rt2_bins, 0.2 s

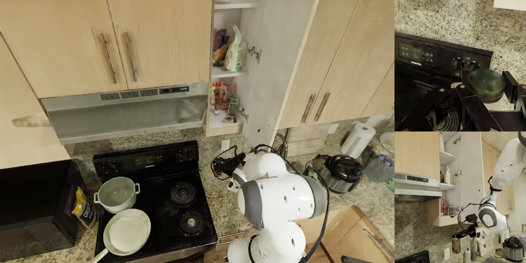R 552 -2 545, 89 35 -30, 37 -93 1, 44. Camera -218 289 1463, 74 -16 -65, -21 -98 0

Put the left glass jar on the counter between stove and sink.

0 128 122 82 130 125 132 243
